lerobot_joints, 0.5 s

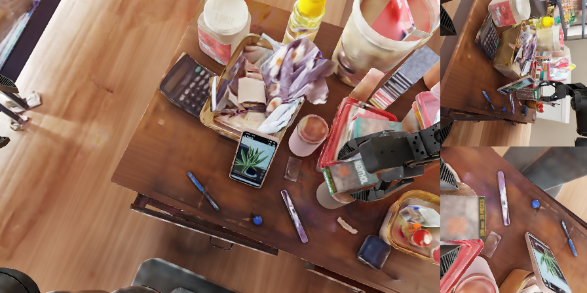R joints -91 -59 92 -96 -22 -1 86, 425 -203 131, -24 34 -91, 82 58 0, 68. L joints 51 56 60 -104 51 4 -87, 291 418 205, 32 -88 -34, -94 -34 0, 94. Camera 195 -18 851, 26 10 -96, 36 -93 0
{"right_j1.pos": -91.4, "right_j2.pos": -59.1, "right_j3.pos": 92.0, "right_j4.pos": -96.5, "right_j5.pos": -22.2, "right_j6.pos": -0.5, "right_j7.pos": 85.6, "right_grip.pos": 72, "left_j1.pos": 51.4, "left_j2.pos": 55.7, "left_j3.pos": 59.9, "left_j4.pos": -104.2, "left_j5.pos": 51.2, "left_j6.pos": 4.5, "left_j7.pos": -86.6, "left_grip.pos": 100}

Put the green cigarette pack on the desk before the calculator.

{"right_j1.pos": -91.4, "right_j2.pos": -59.1, "right_j3.pos": 92.0, "right_j4.pos": -96.9, "right_j5.pos": -22.2, "right_j6.pos": -0.3, "right_j7.pos": 85.4, "right_grip.pos": 53, "left_j1.pos": 51.4, "left_j2.pos": 55.7, "left_j3.pos": 59.9, "left_j4.pos": -104.2, "left_j5.pos": 51.2, "left_j6.pos": 4.5, "left_j7.pos": -86.6, "left_grip.pos": 100}
